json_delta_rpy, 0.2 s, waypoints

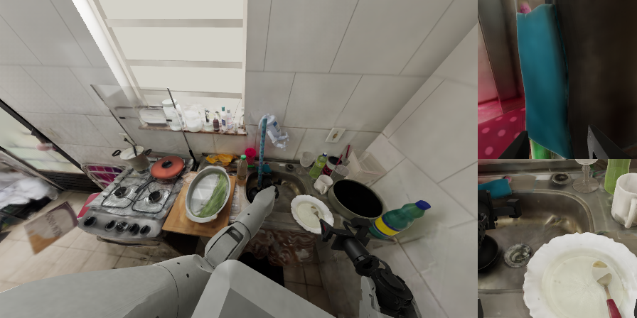R 466 -175 247, 84 34 -42, 35 -93 -7, 89. L 768 174 21, 83 45 -34, -32 -11 -94, 35. Base. Head 25 46. Camera 128 79 794, 65 30 -70, 43 -90 0

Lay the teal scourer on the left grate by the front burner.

{"right": {"position": {"x": 0.0, "y": 0.0, "z": -0.1}}, "left": {"position": {"x": 4.0, "y": 3.0, "z": -4.1}, "rotation": {"roll": 0.0, "pitch": 0.1, "yaw": 0.6}, "grip": 0.40}}
